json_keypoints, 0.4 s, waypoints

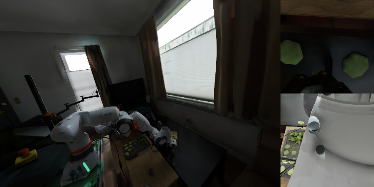R 662 -89 12, -1 -1 -100, -5 100 -1, 54. Camera 255 -620 885, 37 90 -22, 89 -41 -18
{"arm": {"points": [663.2, -87.8, 132.3, 664.0, -125.4, 12.5, 660.5, -51.7, 12.1]}}

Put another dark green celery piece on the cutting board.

{"arm": {"points": [664.0, -87.8, 133.4, 664.8, -124.6, 13.4, 661.3, -51.5, 13.3]}}
